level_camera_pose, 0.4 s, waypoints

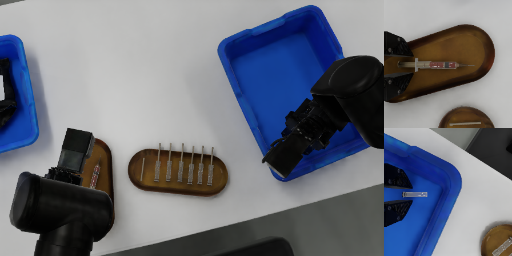R 215 985 160, -2 100 -8, -75 4 66, 18. L -217 1003 32, 0 100 0, 98 0 -22, 26. Camera 1021, 0 98 19, 100 0 0
R554746290498600492425504566018 L446751258500600500598500478026

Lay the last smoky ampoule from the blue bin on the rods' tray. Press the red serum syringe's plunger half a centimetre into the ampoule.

R554751290498600492425504566019
